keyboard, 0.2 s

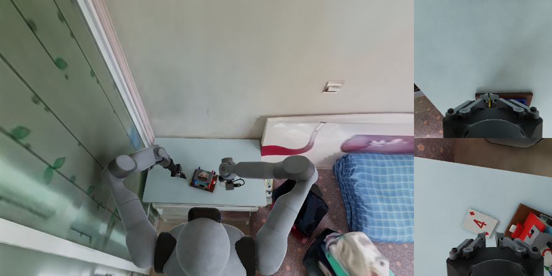R 91 1289 555, -2 98 21, -99 1 -13, 17. L -168 1354 603, 51 84 -16, 29 0 96, 4. Camera 1396, -1 83 56, 100 2 0

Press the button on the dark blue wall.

R> a8 r15 w5 k1 q8 x17 L> x1
